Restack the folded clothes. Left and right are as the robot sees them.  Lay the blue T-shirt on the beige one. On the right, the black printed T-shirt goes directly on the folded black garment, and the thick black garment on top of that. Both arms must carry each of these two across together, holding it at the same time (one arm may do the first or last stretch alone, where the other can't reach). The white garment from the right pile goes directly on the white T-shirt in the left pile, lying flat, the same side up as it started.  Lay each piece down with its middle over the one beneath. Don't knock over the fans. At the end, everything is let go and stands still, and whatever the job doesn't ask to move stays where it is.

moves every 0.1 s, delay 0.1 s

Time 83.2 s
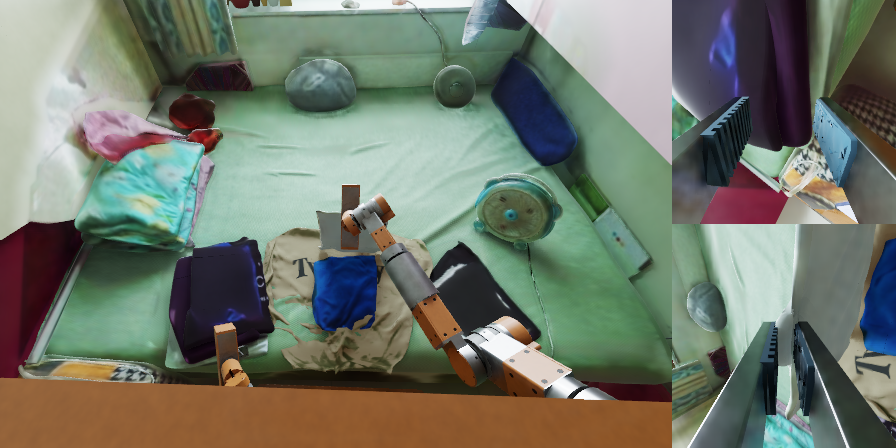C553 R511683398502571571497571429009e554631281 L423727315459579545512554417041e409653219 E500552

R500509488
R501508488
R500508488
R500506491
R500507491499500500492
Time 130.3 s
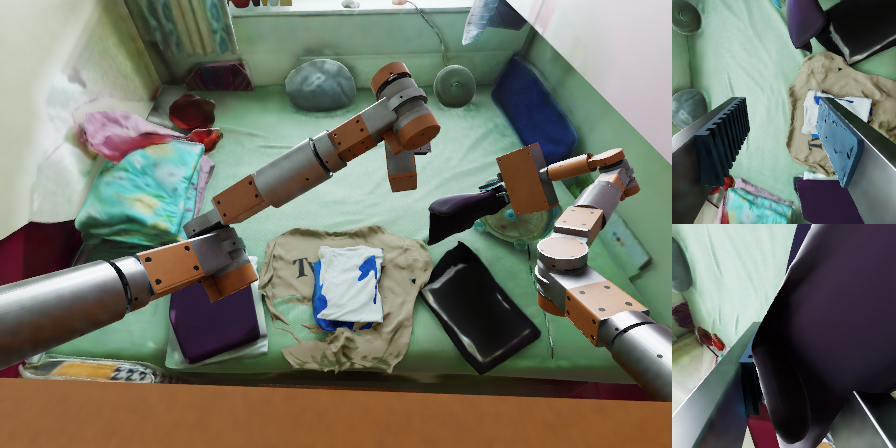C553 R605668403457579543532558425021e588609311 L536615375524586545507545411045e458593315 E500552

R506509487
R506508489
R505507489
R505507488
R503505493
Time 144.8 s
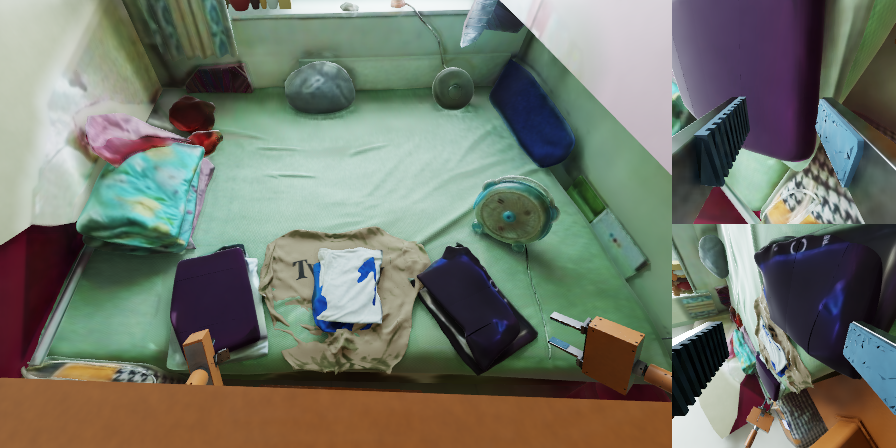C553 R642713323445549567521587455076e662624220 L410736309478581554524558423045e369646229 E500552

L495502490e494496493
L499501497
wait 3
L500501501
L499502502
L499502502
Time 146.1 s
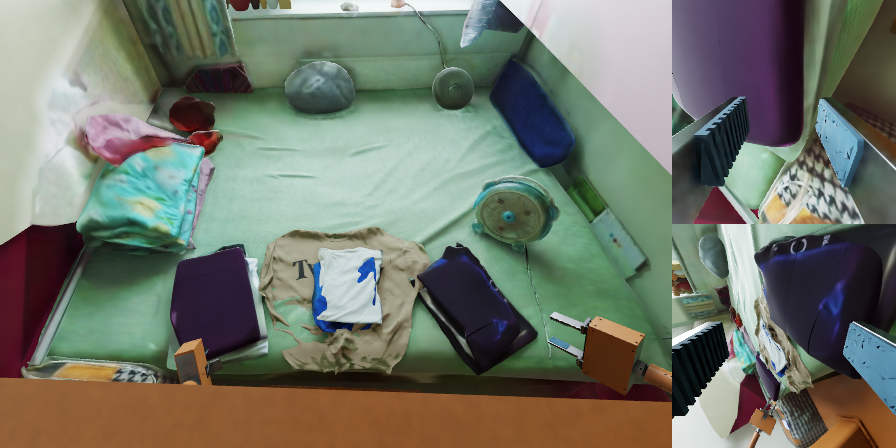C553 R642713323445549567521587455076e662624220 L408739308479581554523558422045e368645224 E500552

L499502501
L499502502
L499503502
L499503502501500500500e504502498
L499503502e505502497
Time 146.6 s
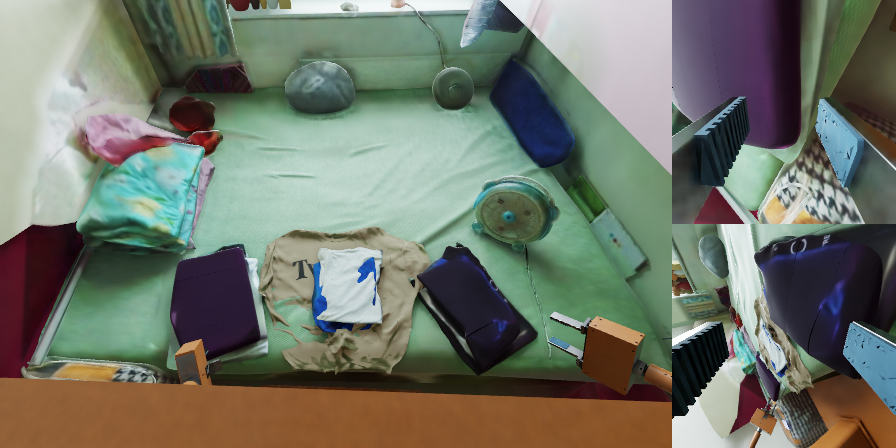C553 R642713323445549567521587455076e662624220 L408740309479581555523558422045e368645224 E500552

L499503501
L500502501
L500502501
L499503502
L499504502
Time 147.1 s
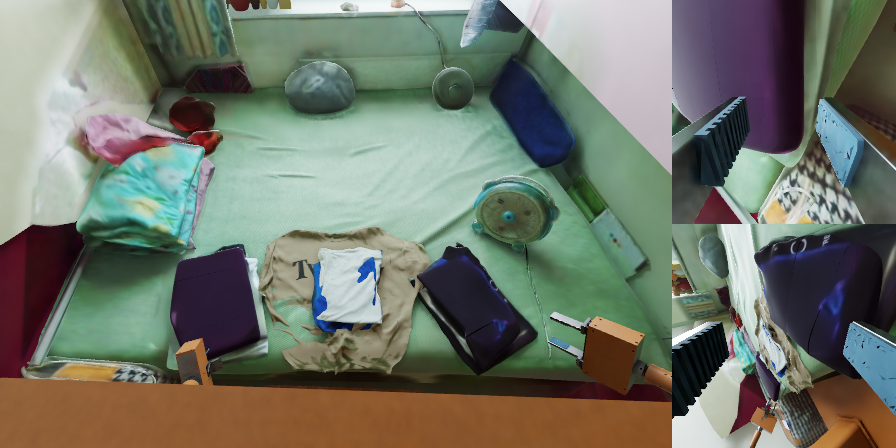C553 R642713323445549567521587455076e662624220 L407741309479581555523558422045e369646224 E500552

L499503502
L499503502
L499502501
L500502501
L499503502
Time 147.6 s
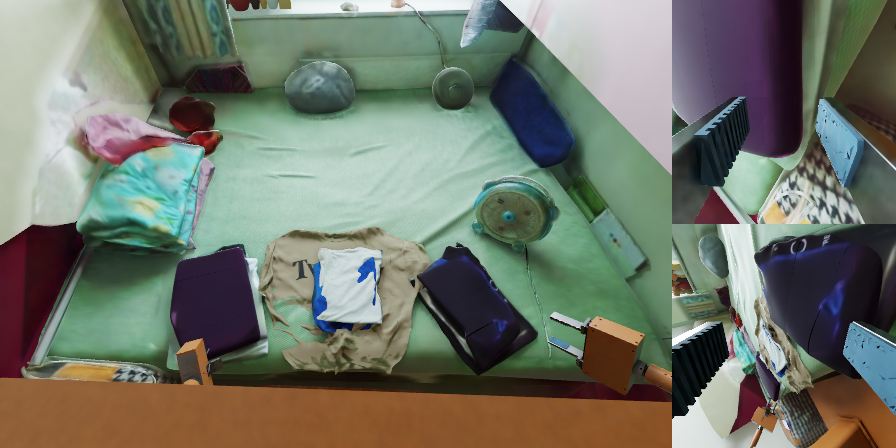C553 R642713323445549567521587455076e662624220 L407743310479581555522558422045e369646225 E500552

L499503502
L499503502
L500503502
L500502501
L499502502
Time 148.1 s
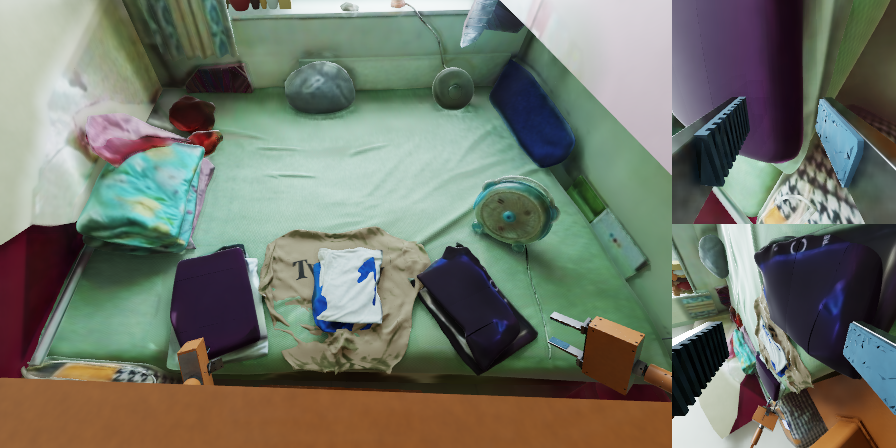C553 R642713323445549567521587455076e662624220 L407744311479581555522558422045e370647225 E500552

L499503502
L499503502
L499503502
L499503502
L500502501
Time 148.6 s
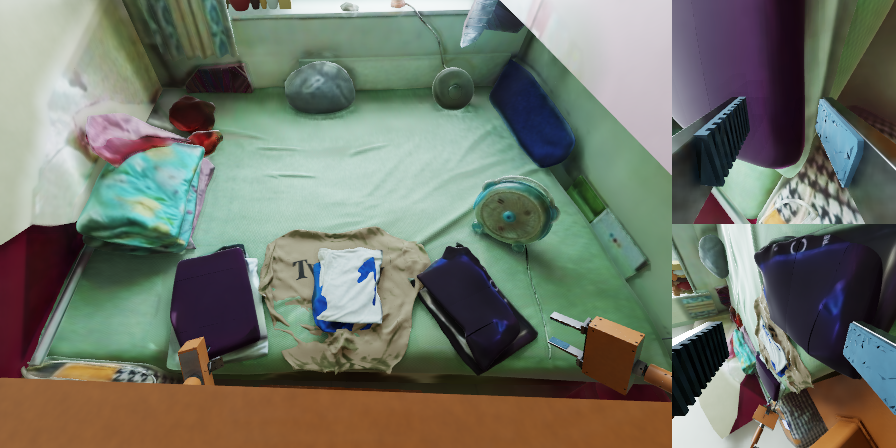C553 R642713323445549567521587455076e662624220 L406745312479581555522558422045e370647226 E500552

L500502501
L499503502
L499503502
L499503502
L499503502
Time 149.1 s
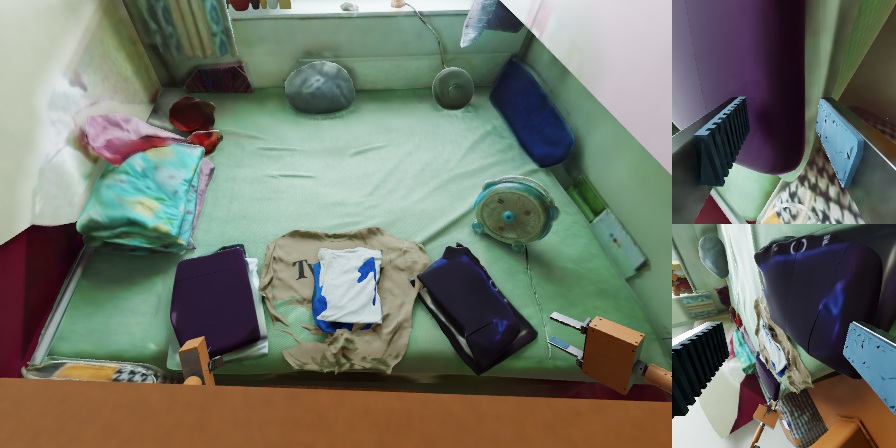C553 R642713323445549567521587455076e662624220 L406747312479581555523558422045e371647227 E500552

L499503502
L499503502
L499502502
L500502502
L500503501
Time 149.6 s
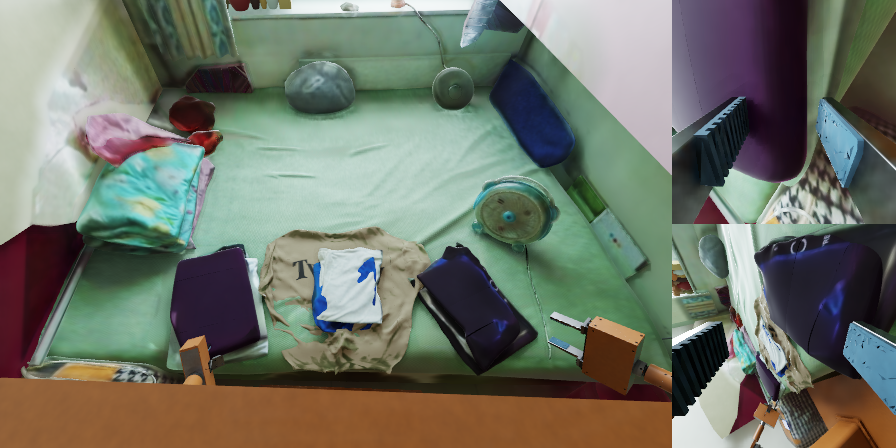C553 R642713323445549567521587455076e662624220 L406748313479581555523558422045e371647228 E500552

L499502501
L499502501
L499503502
L500500500
L500500500
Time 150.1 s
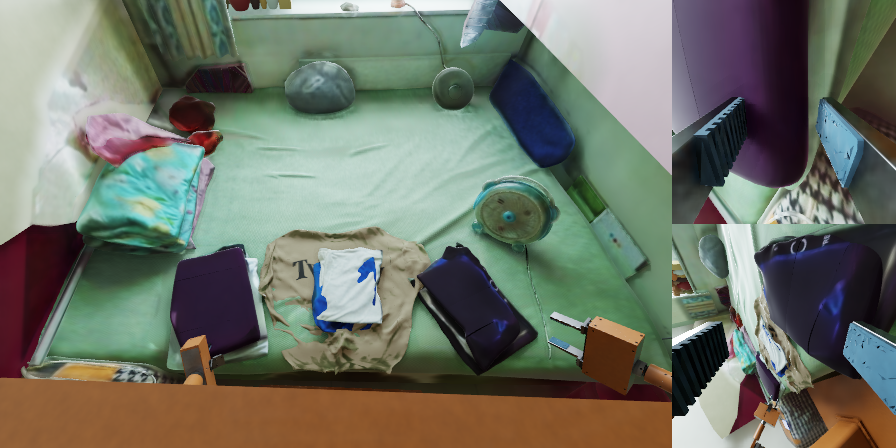C553 R642713323445549567521587455076e662624220 L406748314479581555523559422045e372648228 E500552

hold
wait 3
L500500499
L501500497
L502499497
L501500498
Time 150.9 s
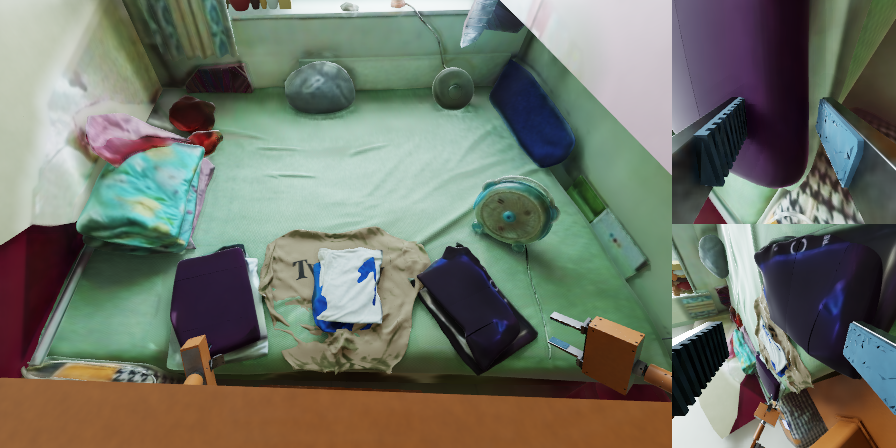C553 R642713323445549567521587455076e662624220 L406748314479581555523559422045e372648228 E500552

L500502499
L500503500500500500460
L499503501500500500460
L499502501500500500465
L500501500500500500477
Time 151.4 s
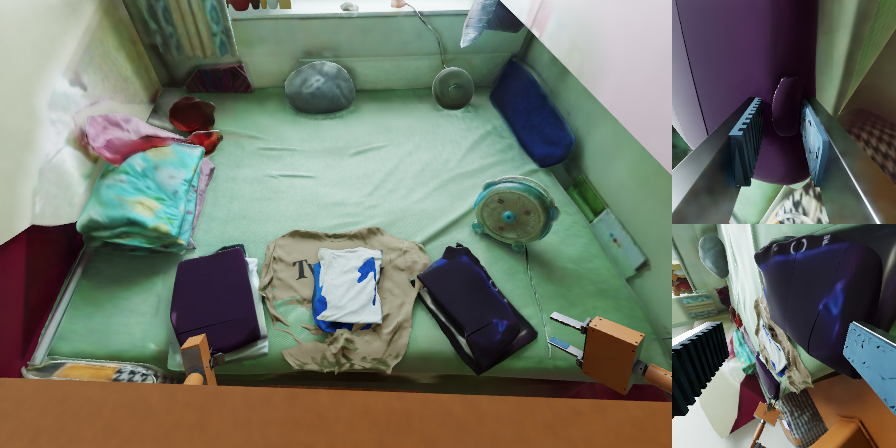C553 R642713323445549567521587455076e662624220 L406748314479580556521560423012e372648228 E500552

L500502498499499499489
L500500497499499499492
L500500498500499500492
L500500499500499500492
hold
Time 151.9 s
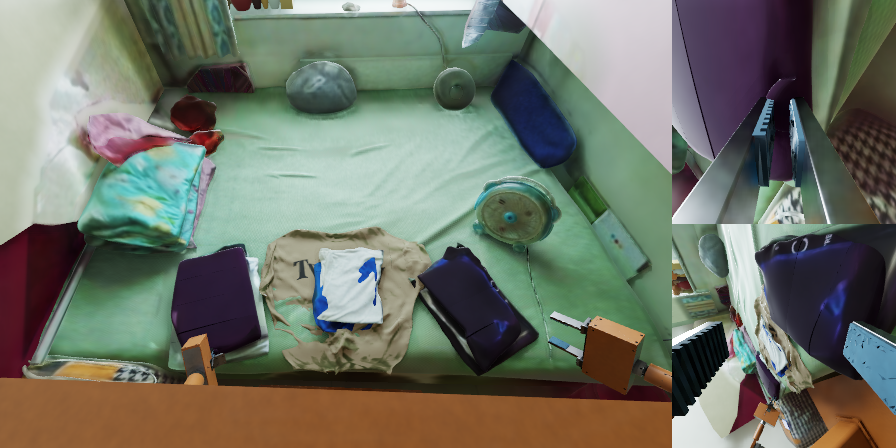C553 R642713323445549567521587455076e662624220 L406748315479581556522559422009e372648228 E500552

hold
hold
hold
L500500500
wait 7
L500496501
L499492503
L498484506499500499492
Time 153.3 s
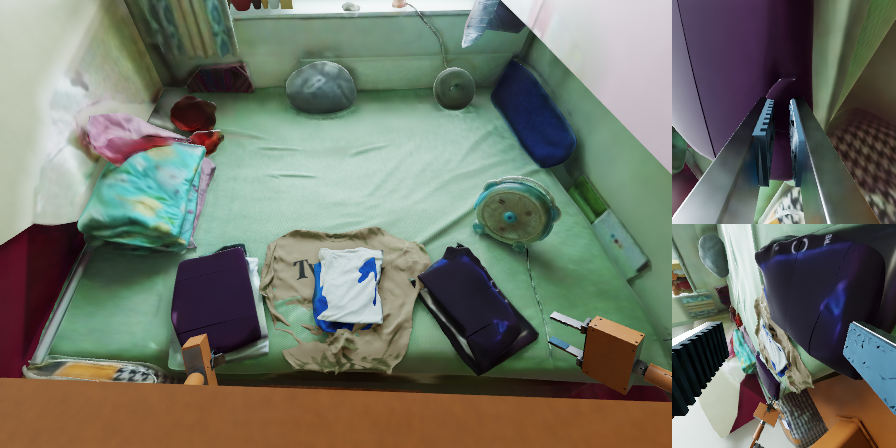C553 R642713323445549567521587455076e662624220 L406747315479581555522559422009e371647229 E500552

L498477509498499499492
L496472514
L494468518499499498492
L492464524498499498492
L491462528498500499492
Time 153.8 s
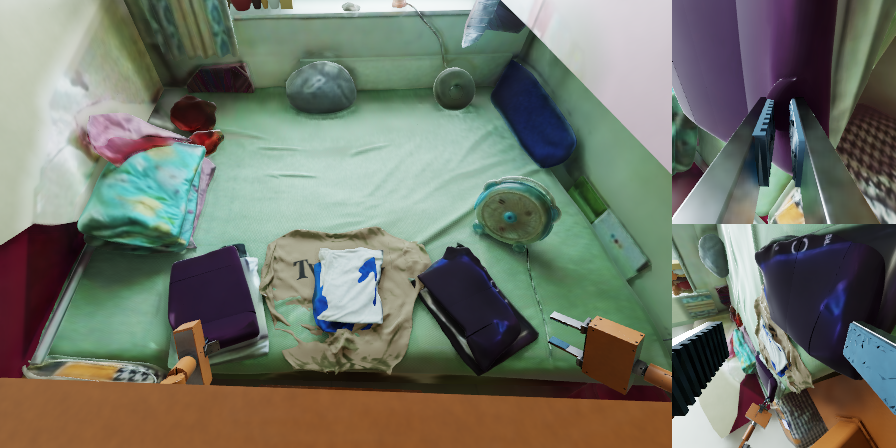C553 R642713323445549567521587455076e662624220 L404732321480584550524554419009e365644234 E500552

L490461531499500499492
L490462530498500499492
L489461532498500499492
L489461534499500499492
L488460534499500499492
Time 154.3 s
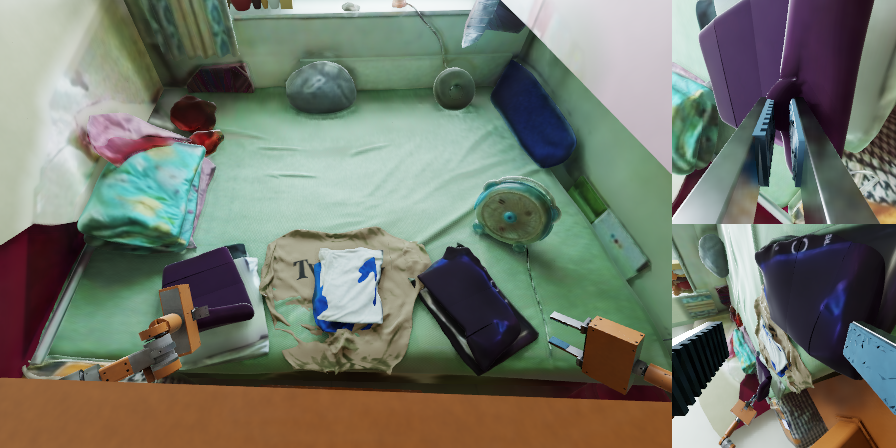C553 R642713323445549567521587455076e662624220 L399711338483587546526549417009e357638250 E500552

L488460534499500499492
L488460535499500499492
L489462534
L488462535500500499492
L488461535
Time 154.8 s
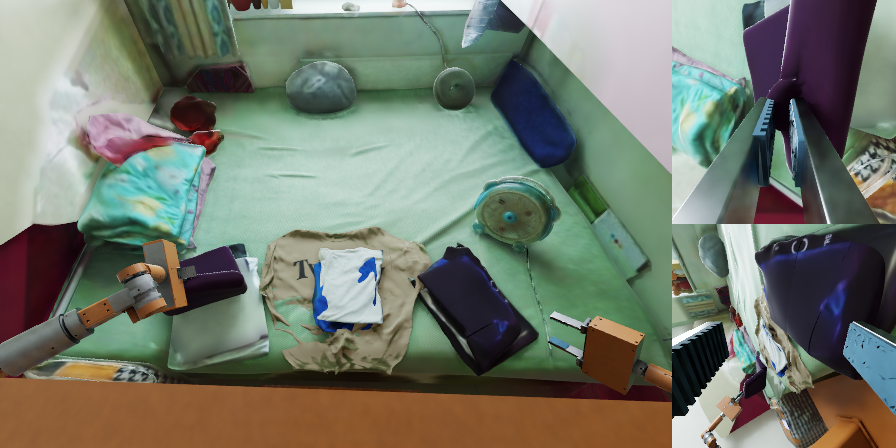C553 R642713323445549567521587455076e662624220 L394693354484589543527546415009e353631264 E500552

L487461536
L487462536500500500492
L487461536
L487461536
L487461536501500499492
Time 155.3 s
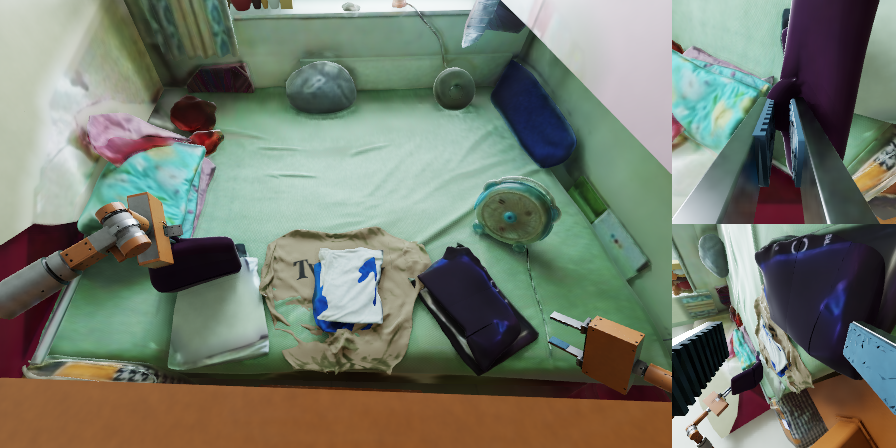C553 R642713323445549567521587455076e662624220 L388674372484589542527545415009e351622280 E500552

L487461535
L488460530
L490458527
L494454518
L497452509
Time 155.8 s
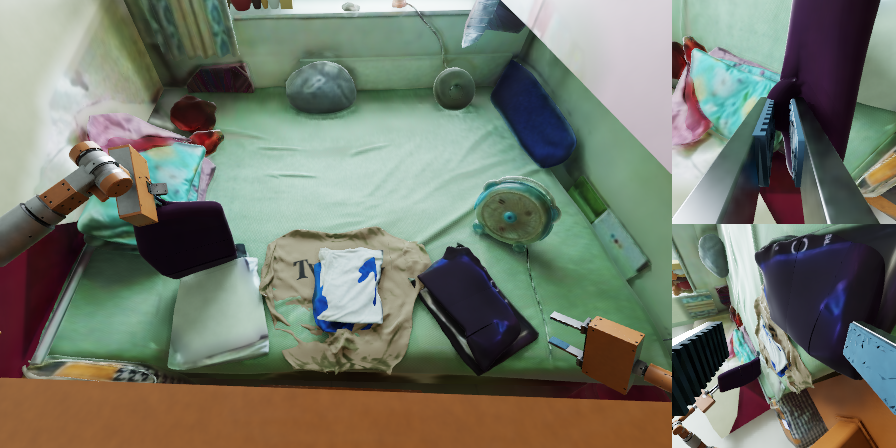C553 R642713323445549567521587455076e662624220 L383654386485590542527544415009e351611292 E500552

L499462505
L500474503
L501488501
L500496501
hold
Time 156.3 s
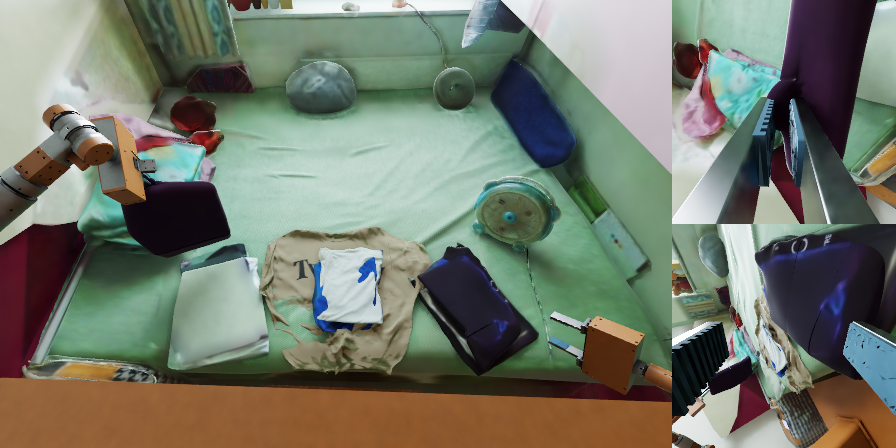C553 R642713323445549567521587455076e662624220 L382643387485589542528545415009e351606297 E500552

hold
hold
hold
hold
hold
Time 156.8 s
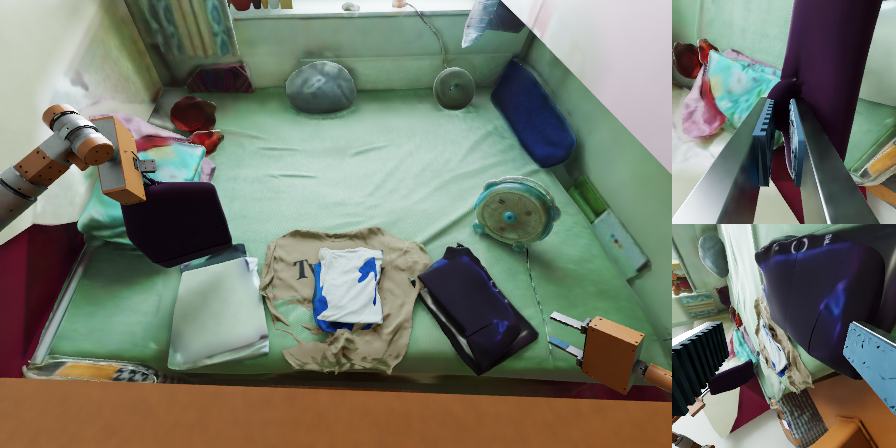C553 R642713323445549567521587455076e662624220 L382642387485589542527545415009e351606297 E500552

hold
hold
hold
hold
hold
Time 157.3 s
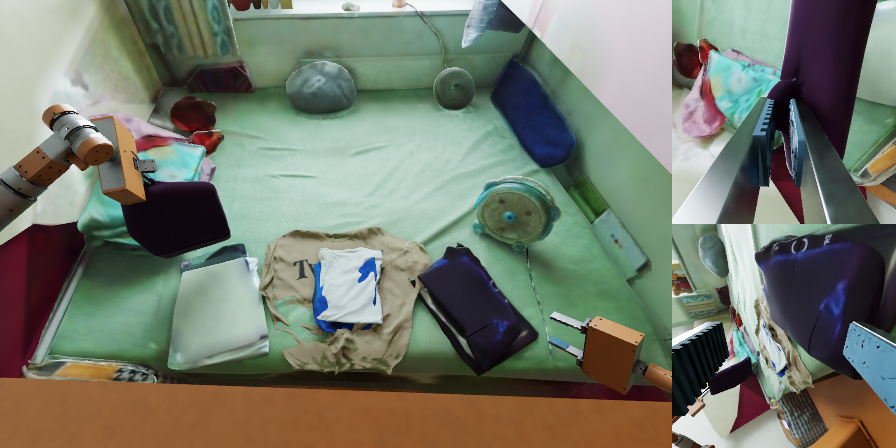C553 R642713323445549567521587455076e662624220 L382642387485589543528545415009e351606297 E500552

hold
hold
hold
hold
hold
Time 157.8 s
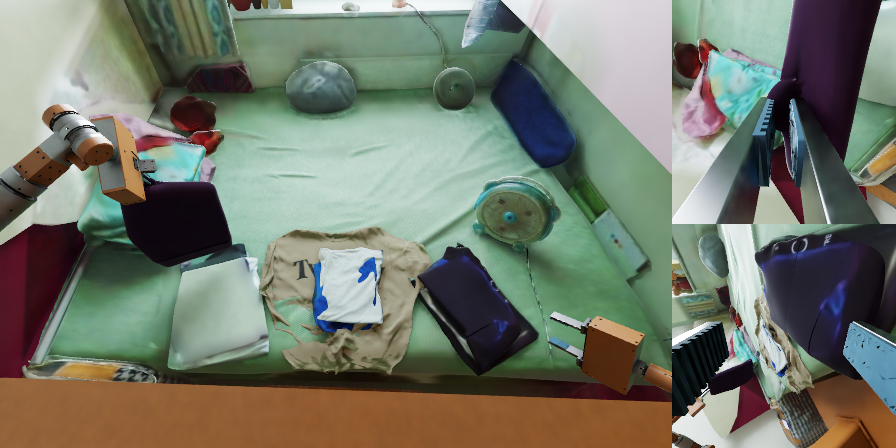C553 R642713323445549567521587455076e662624220 L382642387485589543528545415009e351606297 E500552

hold
hold
hold
hold
hold
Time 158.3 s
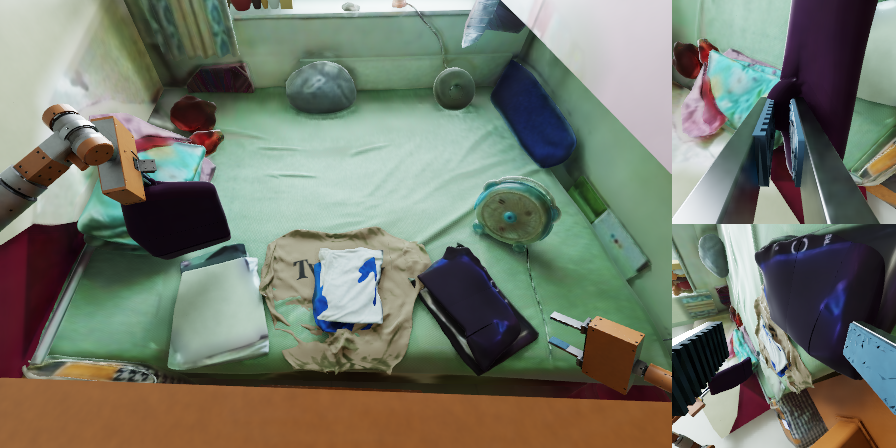C553 R642713323445549567521587455076e662624220 L382642387485589543527545415009e351606297 E500552

hold
hold
hold
hold
hold
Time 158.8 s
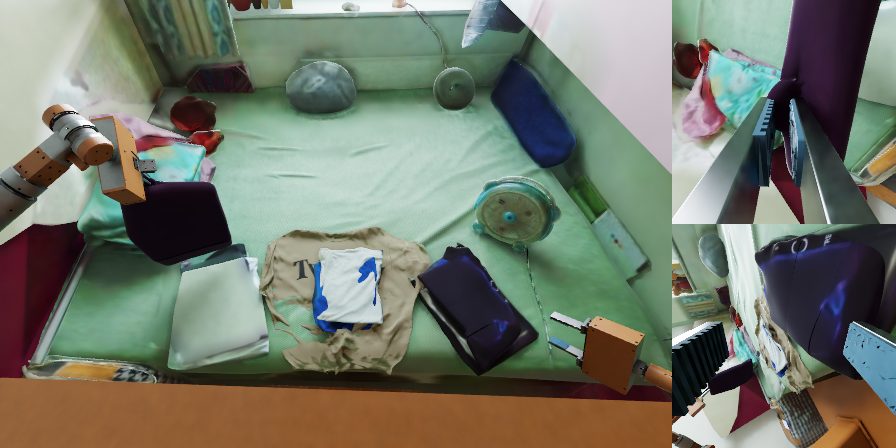C553 R642713323445549567521587455076e662624220 L382642387485589543528545415009e351606297 E500552

hold
hold
hold
hold
hold
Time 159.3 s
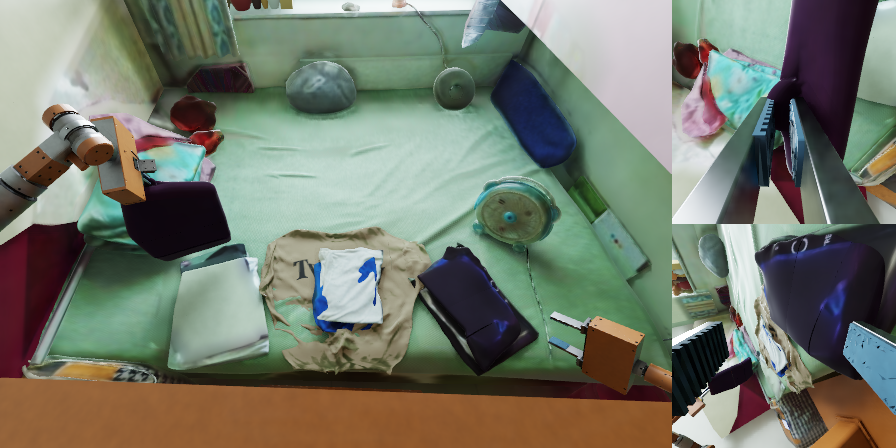C553 R642713323444549567521587454076e661625221 L382642387485589543527545415009e351606297 E500552

R498500500e500501501
R493500502499499502500e498502502
R485500504498499504500e496505505
R477500507498498505500e494507506
R470500508498497506500e491510508
R463499511497497507500e489512510
R457498512496497508500e488512512
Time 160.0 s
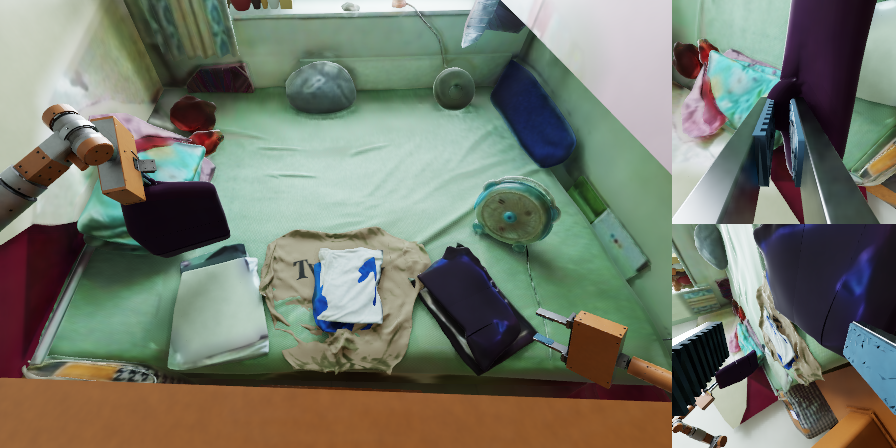C553 R629713327437546563514586451076e658629225 L382642387485589543527545415009e351606297 E500552

R451496514496496509500e485514515
R445495514495494510500e482515518
R441493515494494510500e480516520
R437491515493494510500e479516522
R436489513492493510500e477515523
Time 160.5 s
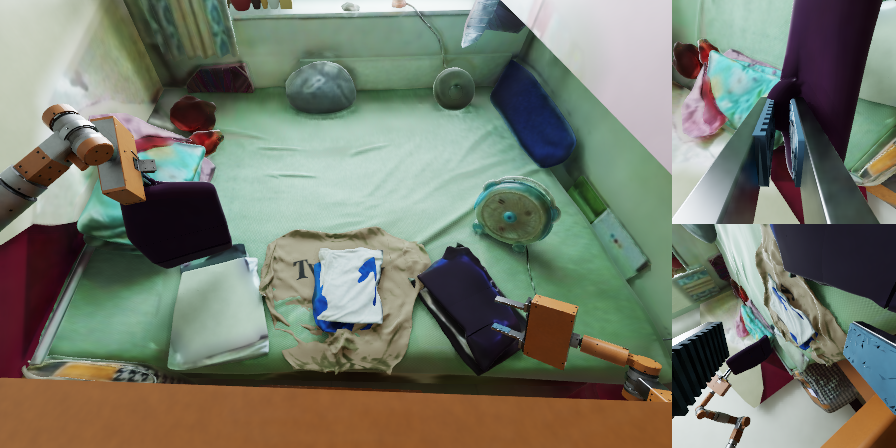C553 R600711334424540551504582442076e649636234 L382642387485589543527545415009e351606297 E500552

R433487513492492509500e475515526
R430485514491492509500e472514528
R428483513491491508500e470513530
R428480512490490506500e468511532
R428479510489490504500e467509532
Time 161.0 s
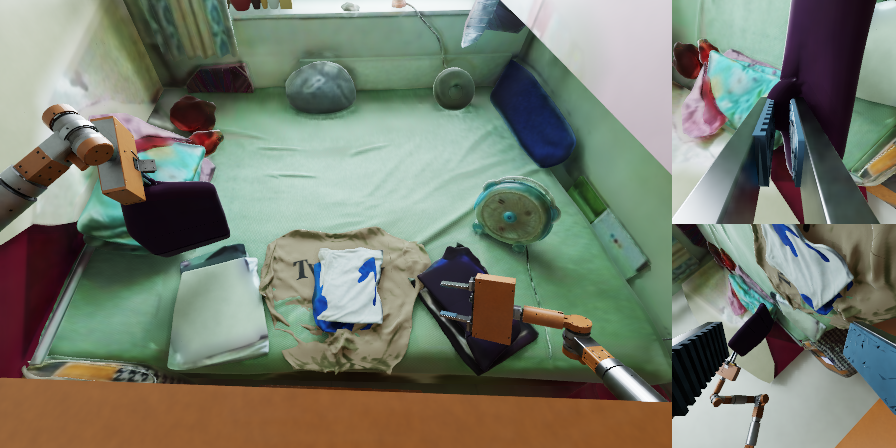C553 R559703342411535528504568427076e633643251 L382642387485589543527545415009e351606297 E500552

R429477510490491503500e466506532
R432476508489492502500e465504532
R434476506489492499500e464501533
R435474506490491498500e462499534
R438473505490492496500e460496534
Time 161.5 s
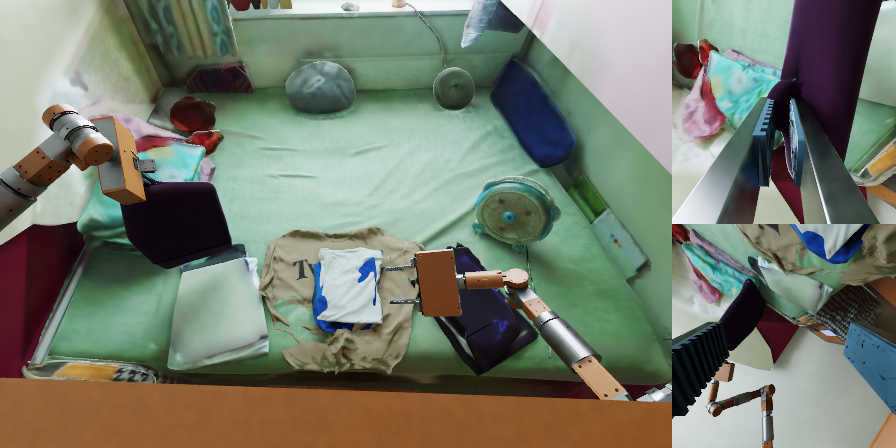C553 R527692345408538507516553417076e617644266 L382642387485589543527545415009e351606297 E500552

R441473505490494494500e460494532
R443472505491495493500e461491531
R448473505492497491500e461488529
R450472504492498490500e460486528
R453472504493499490500e460484526
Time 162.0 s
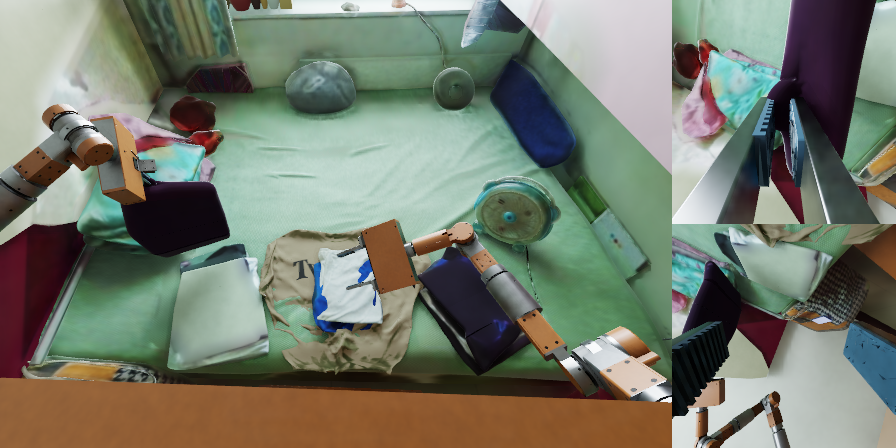C553 R496678348416554491529531410076e594639284 L382642387485589543527545415009e351606297 E500552

R456472505494501489500e461482524
R459472505495503489500e462481522
R463471506496504489500e463480519
R466471506497505489500e464479517
R469472506498507489500e467479514
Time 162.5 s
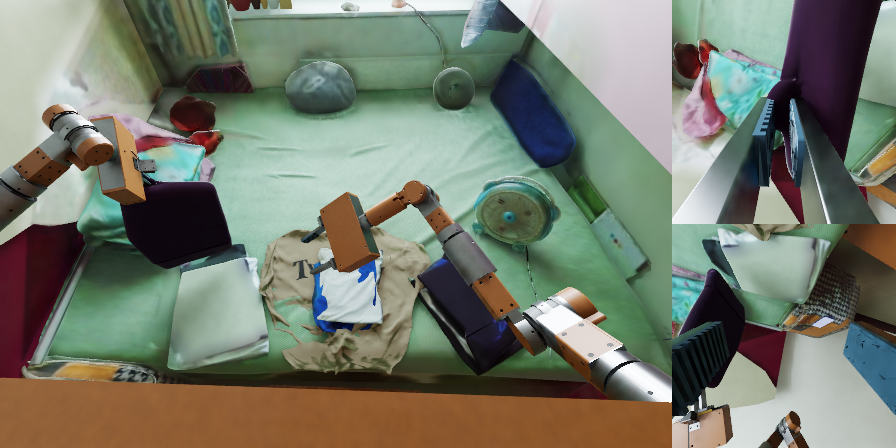C553 R479666351428569491528516405076e577630294 L382642387485589543527545415009e351606297 E500552

R471471505499507490500e467479512
R474471505500508491500e469479510
R476472505500509491500e471479508
R478473505501509492500e473480507
R481474504501509494500e476482505
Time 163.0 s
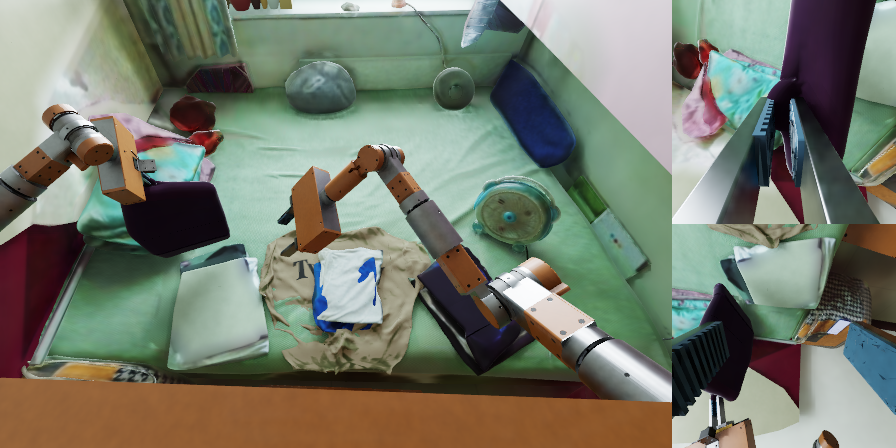C553 R466652355441581501514511402076e561619300 L382642387485589543527545415009e351606297 E500552

R484476503501509494500e478483503
R485477503502508495500e480484502
R487479502502507496500e483486501
R489482501501507497500e485488501
R491485501501506498500e488490500
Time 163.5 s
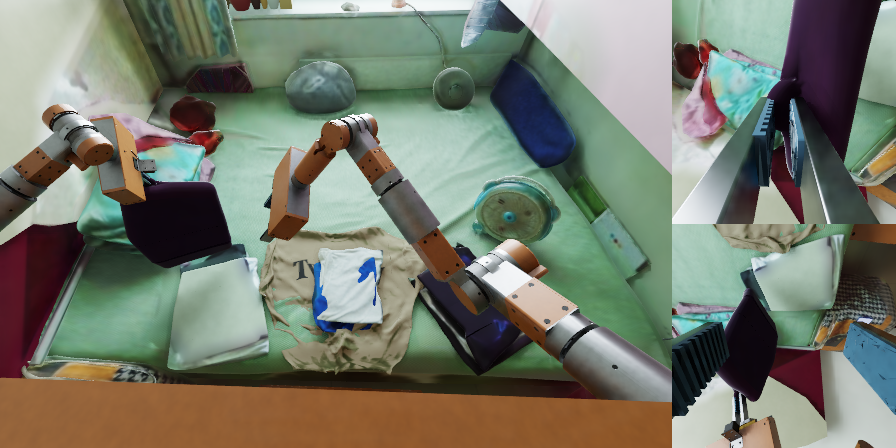C553 R459641357450586512498512401076e551611302 L382642387485589543527545415009e351606297 E500552

R493488501501505498500e491492500
R496491501501504499500e494494500
R497495500e496497500
R499498500e498499500
hold
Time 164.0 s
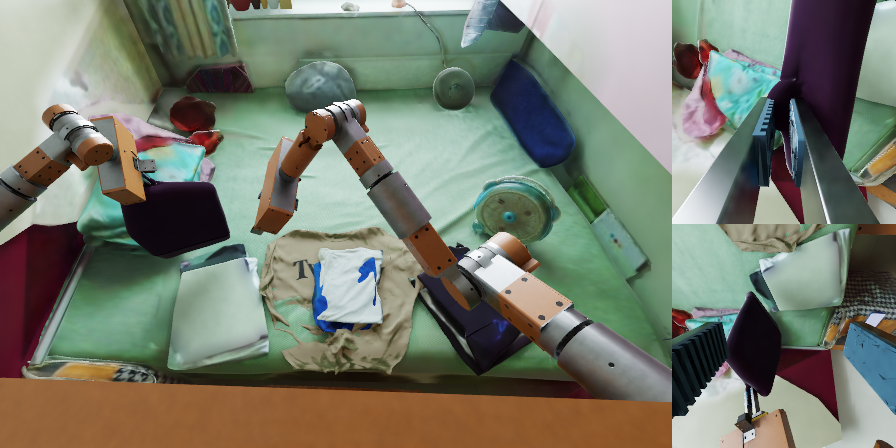C553 R458637358452586515494514401076e548608302 L382642387485589543527545415009e351606297 E500552

hold
hold
hold
hold
hold
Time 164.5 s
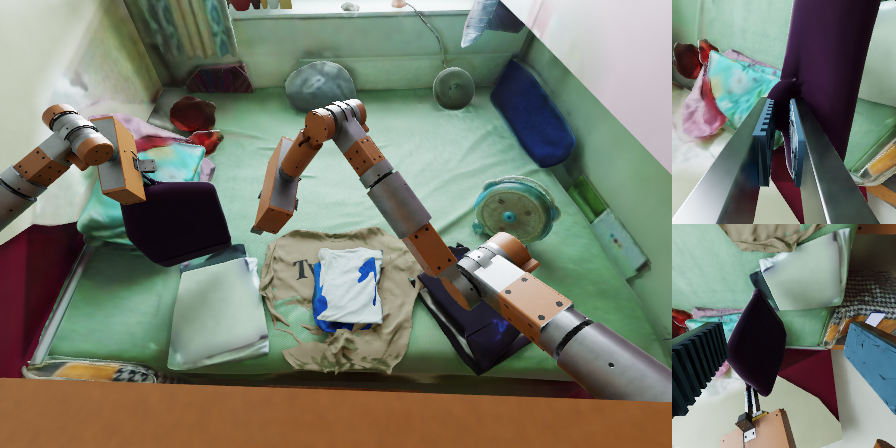C553 R458637358452586515494514401076e548608302 L382642387485589543527545415009e351606297 E500552

hold
hold
L509502497499502500492e503502502
L533507489497505502492e514507509
L561510479495510506492e528511518
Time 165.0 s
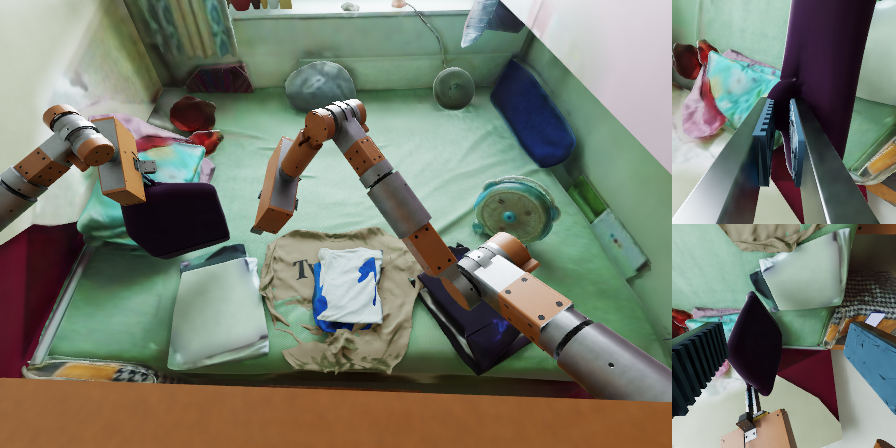C553 R458637357452586515494514401076e548608302 L390644383483590540521543412009e357608300 E500552

L582507470495514508492e541514524
L589500464497516510492e549513527
L585493462500516509492e552511525
L574487464502515508492e549508521
L556486470503512506492e541504517
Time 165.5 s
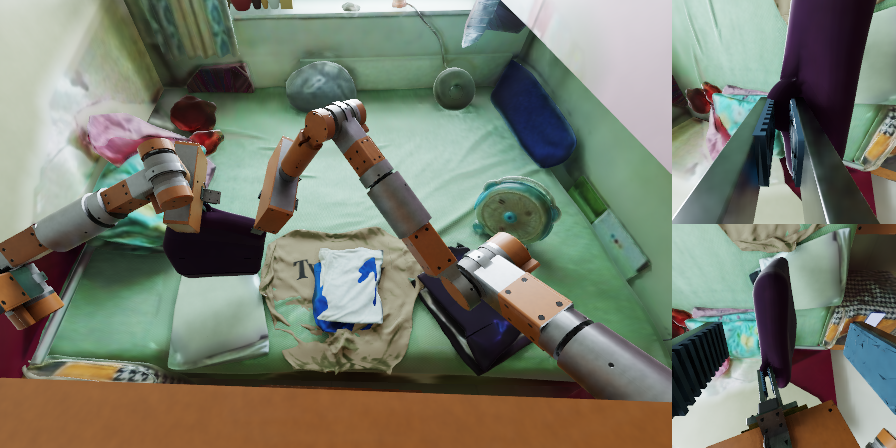C553 R458637358452586515494514401076e548608302 L428642365480588543493543410009e375612308 E500552

L533490482502507504492e525501510
L514496493501503501492e511500504
L503499499
hold
hold
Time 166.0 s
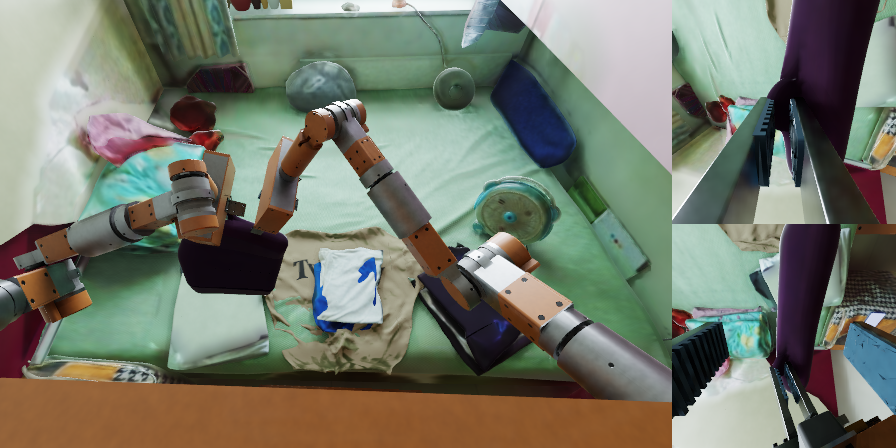C553 R458637358452586515494514401076e548608302 L437640360481586547486545412009e384613312 E500552

hold
hold
R497504500
R495508501
R494511501
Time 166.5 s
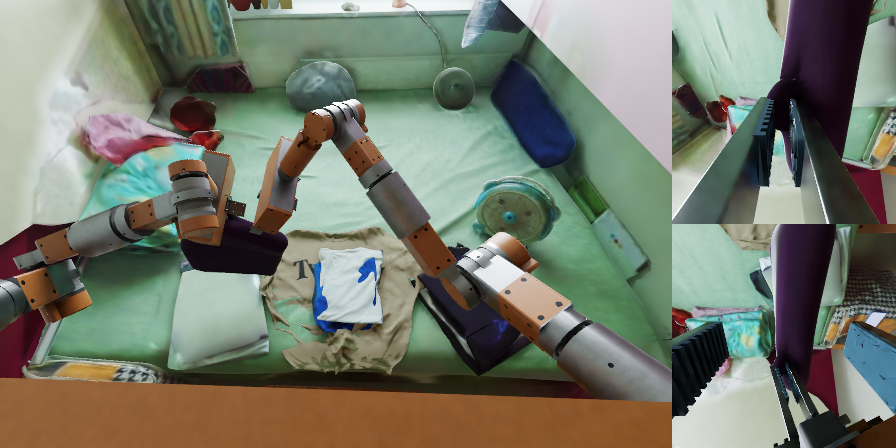C553 R457638358452586516493514401076e547608302 L437640360481586547486545412009e384613312 E500552

R494512502
R494512502
R496508501
R496508500e493501494
R495509501e492501494
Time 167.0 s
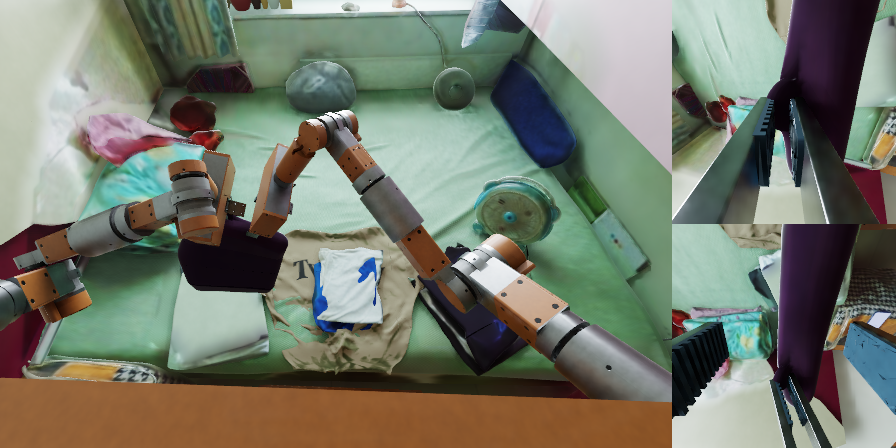C553 R454643359452586516494515401076e546608301 L437640360481586547486545412009e384613312 E500552

R494508499
R496507500
R496507501
R497506501
R497506501
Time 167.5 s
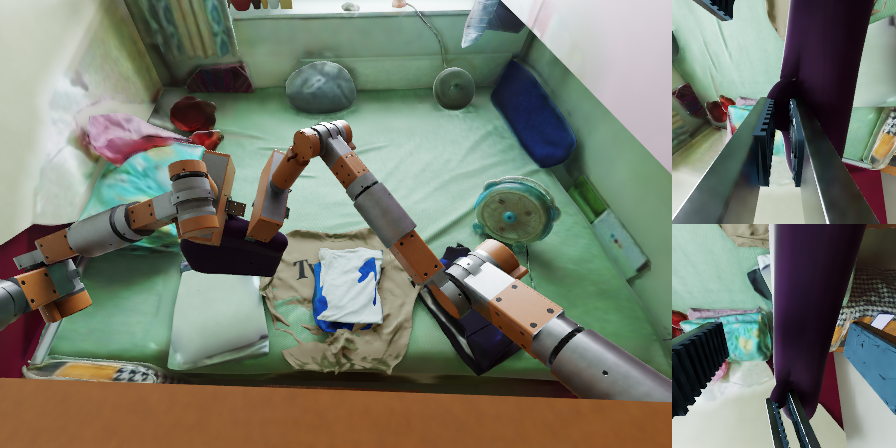C553 R452647360452586516493514401076e543609299 L437640360481586547486545412009e384613312 E500552

R497505501
R498504500
R498504500
R498504501
R498504501
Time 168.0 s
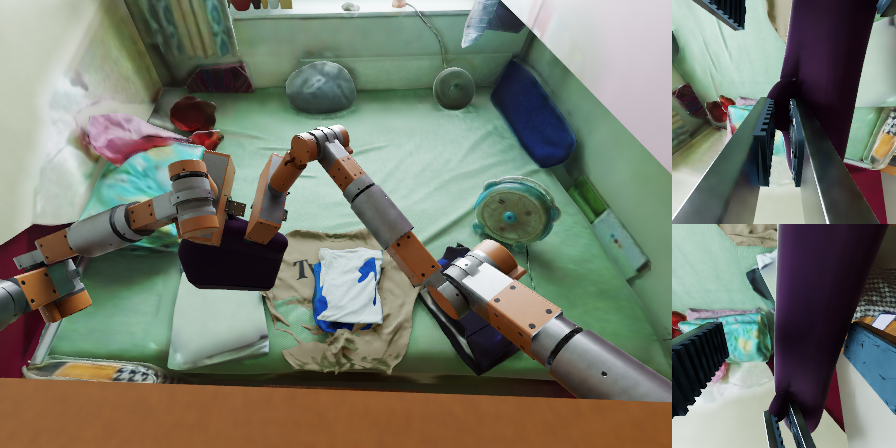C553 R450649360452586515493514401076e543609299 L437640360481586547486544412009e384613312 E500552

R498504500
R498503500
R499503501
R499503501
R498503500e494499496
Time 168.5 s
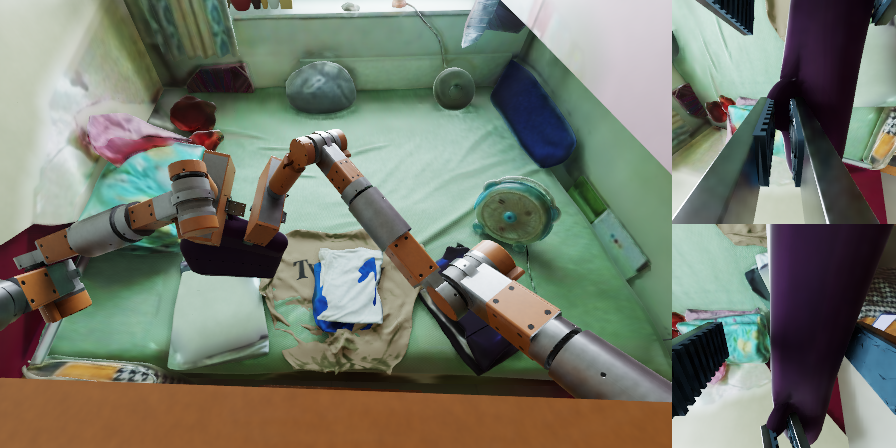C553 R450651360451586515493513401076e542608298 L437640360481586547486544412009e384613312 E500552

R498503500e494499496
R497503499
R498504500
R498503501
R499501501
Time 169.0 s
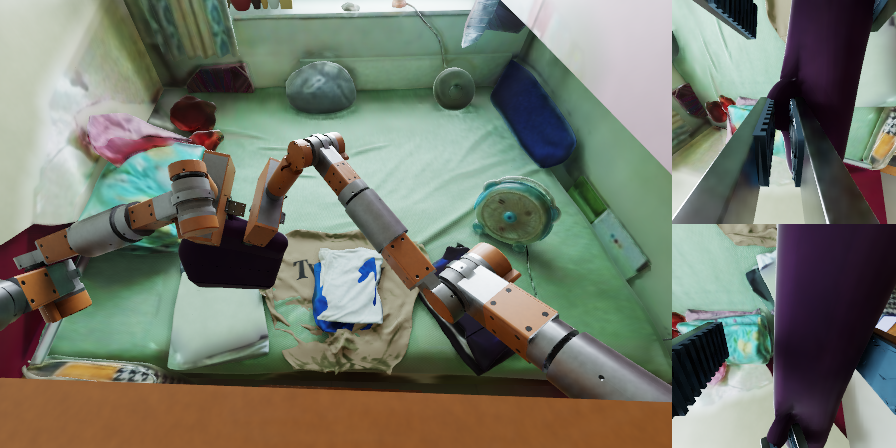C553 R449653361452586516493514401076e541608297 L437640360481586547486545412009e384613312 E500552

hold
hold
hold
hold
R500500500500500499460
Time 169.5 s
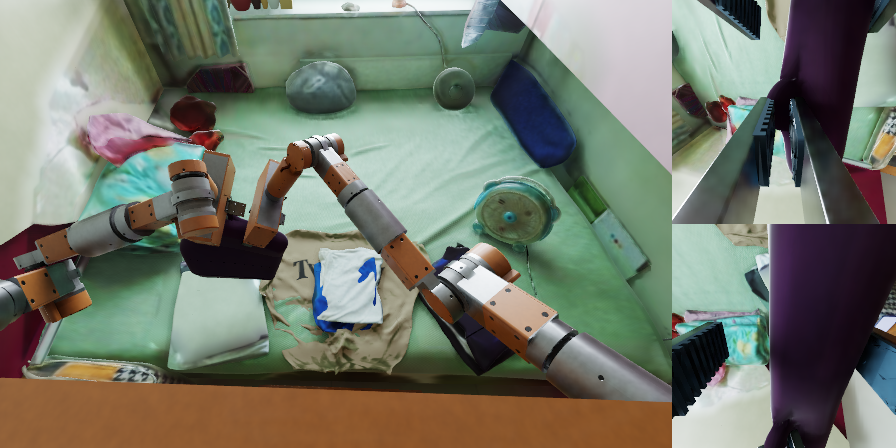C553 R449653360452586515493514401072e540608297 L437640360481586547486545412009e384613312 E500552

R500500500500500499460
R500499500500500500460
R500500500500500500460
R500500500500500500460
R501500500500500500466
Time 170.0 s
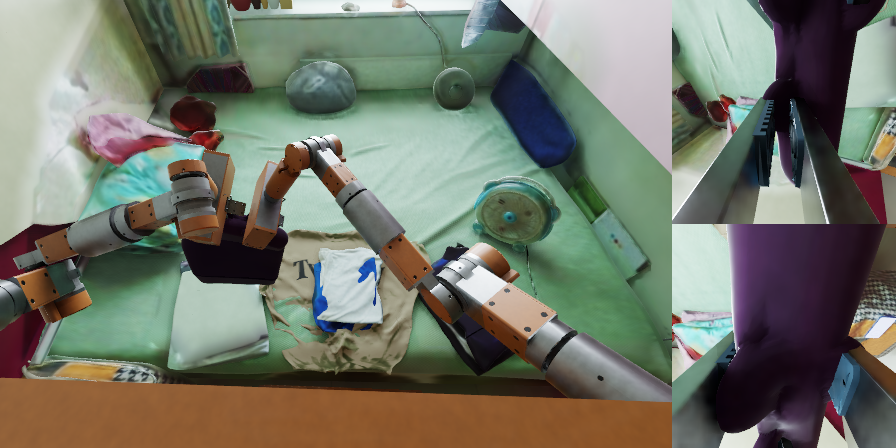C553 R448654359452587515494513401035e540608297 L437639360481586547486545412009e384613312 E500552

R500500500500500500466
R500500500500500500466
hold
hold
hold
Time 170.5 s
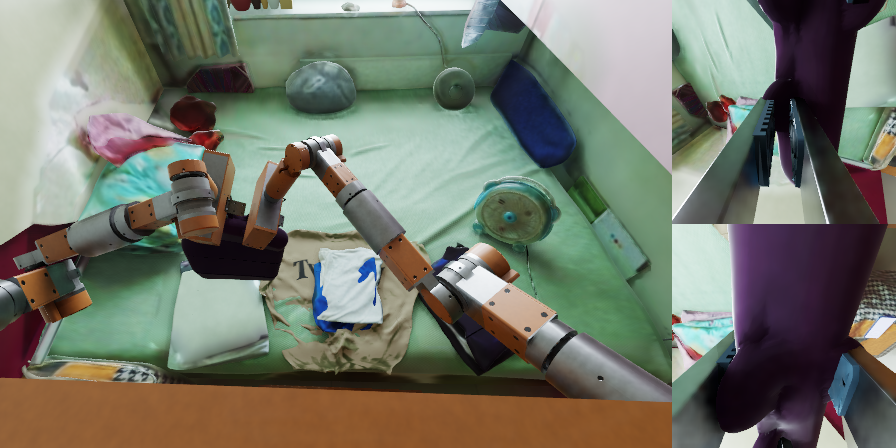C553 R448654359452587514494513401035e540608297 L437639360481586547486545412009e384613312 E500552

hold
hold
R505499501500500499490 L505499501
R510498502 L509499502
R513498504500500498490 L511499503500500498492e521515496
